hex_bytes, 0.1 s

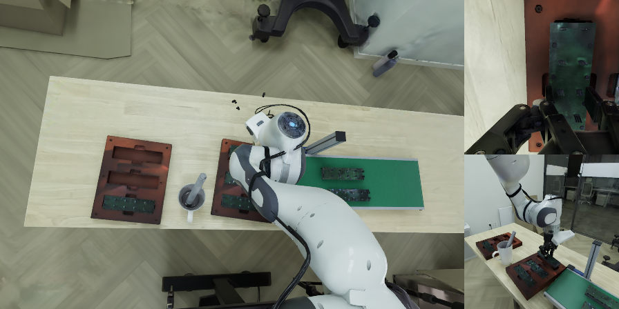R 248 930 201, 0 100 0, -14 0 -99, 39. Camera 1004, 18 96 20, 98 -18 0

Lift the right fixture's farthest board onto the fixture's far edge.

7FE7CE80480B803802FFD
